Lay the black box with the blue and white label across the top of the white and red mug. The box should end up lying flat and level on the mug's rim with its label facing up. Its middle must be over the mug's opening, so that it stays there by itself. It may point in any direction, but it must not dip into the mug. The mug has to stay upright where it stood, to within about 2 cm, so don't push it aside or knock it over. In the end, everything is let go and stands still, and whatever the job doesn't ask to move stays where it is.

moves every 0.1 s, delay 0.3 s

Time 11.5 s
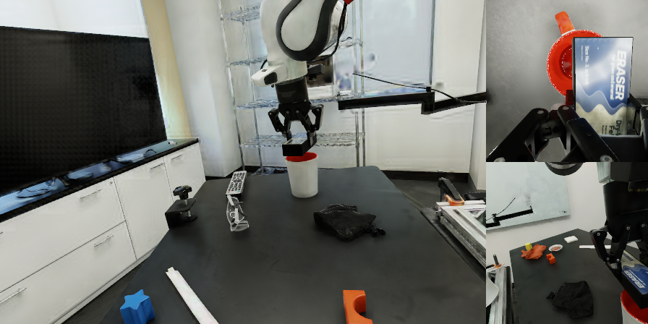C516 R536547434509598515587500451051e599417354

R496501519
R496501519
R494501517
R493500514
R491500512
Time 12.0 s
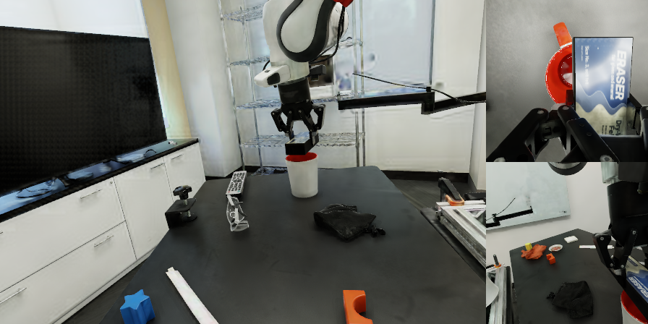C516 R538547438509598515587499450051e598418355

R491500511
R491500511
R491500511
R492500510
R494501507
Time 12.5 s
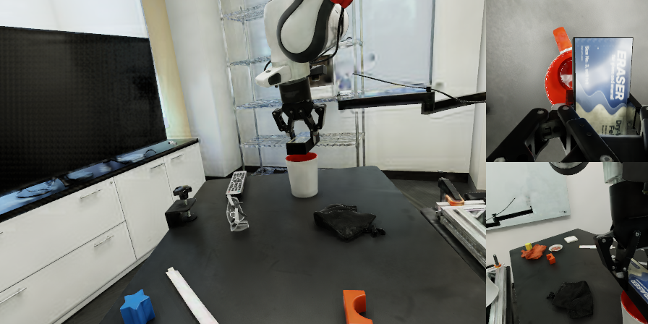C516 R538547439509598515587499451051e597418356

R495501503
R497501500
R498500498
R500499498
R501499498
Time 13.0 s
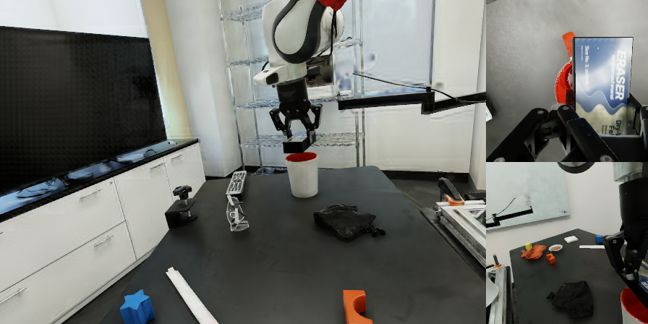C516 R536547442508599515587500451051e595419357

R501499499
R501499498
R501499498
R501499498
R501499498
R501499498
R501499498
R501499498
R501499498
R501499498
R501502499
R502505501
R502506502
R502508503
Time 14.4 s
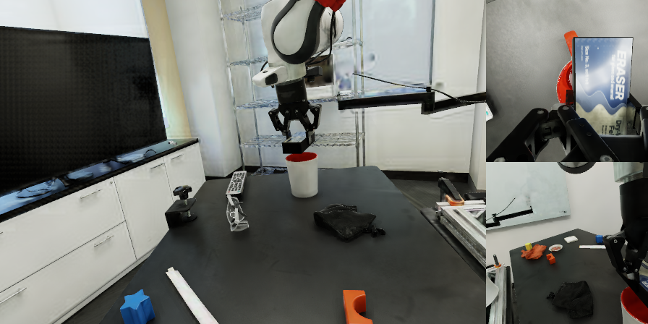C516 R536547441508599515588500452051e595419357

R501510504
R501510505
R501512505
R501514506
R501514506
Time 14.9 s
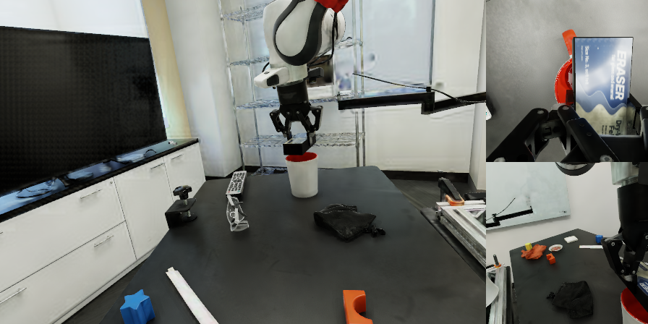C516 R536549441507599514587501451051e595419357

R501514507
R500513507
R500512507
R501512507
R501512506
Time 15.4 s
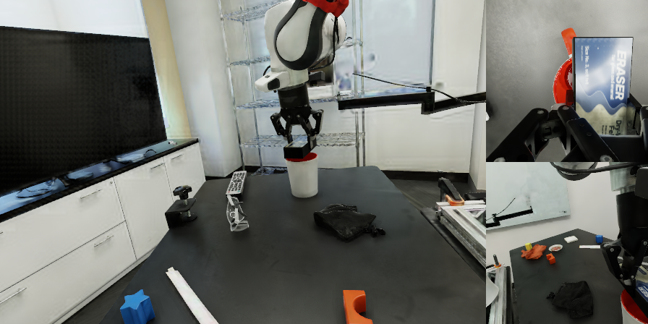C516 R536551441507599514587501451051e594419357

R501512506
R501513506
R501514506
R501516506
R501517506
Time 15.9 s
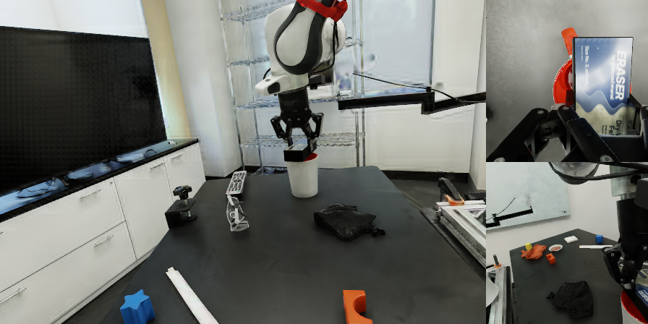C516 R536553441507599515587501451051e592420358

R501514506
R501513506
R501513506
R501513506
R501513506
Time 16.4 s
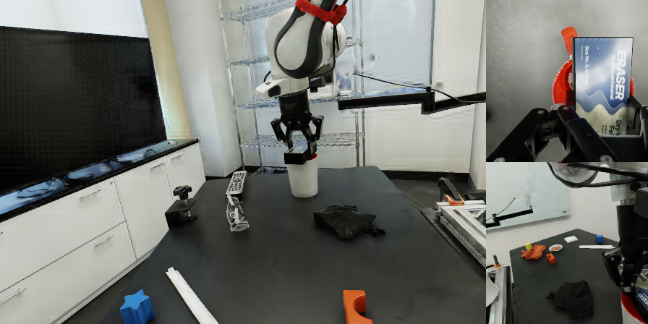C516 R536555441507599515587501451051e591420358

R501513506
R500500500500500500490
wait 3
R500500500500500500523
R500500500500500500523
R500500500500500500523
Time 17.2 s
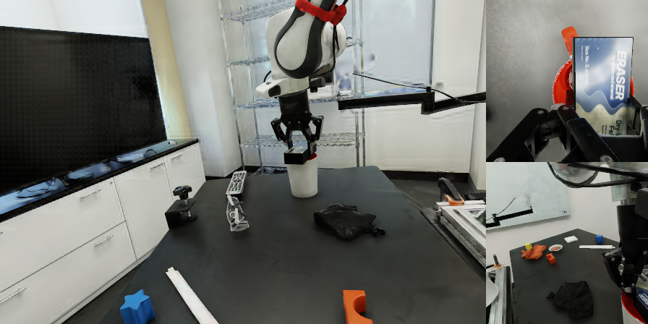C516 R536555441507599515587501451051e591420358

R500500500500500500516
R500500500500500500506
hold
hold
hold
